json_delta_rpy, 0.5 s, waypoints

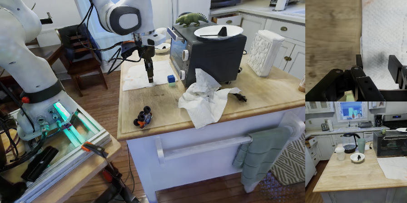R 392 -165 38, 1 -1 -100, 62 79 0, 41. Camera -32 -646 390, 52 60 -61, 69 -71 -11

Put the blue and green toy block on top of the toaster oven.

{"arm": {"position": {"x": 13.2, "y": -52.9, "z": 71.7}, "rotation": {"roll": -6.7, "pitch": -7.6, "yaw": 1.4}, "grip": 0.72}}
